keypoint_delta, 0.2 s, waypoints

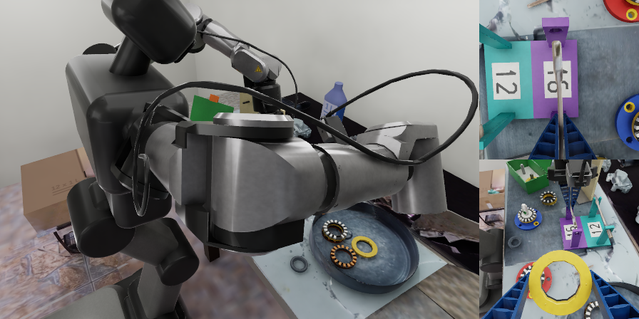R 165 438 504, -29 64 71, 92 0 38, 64. L 104 570 749, 15 94 -30, -89 -1 -46, 5. Camera 659, 0 62 79, 100 0 0

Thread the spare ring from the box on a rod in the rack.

R500500500509500504491500496 L500465501505500501497500497
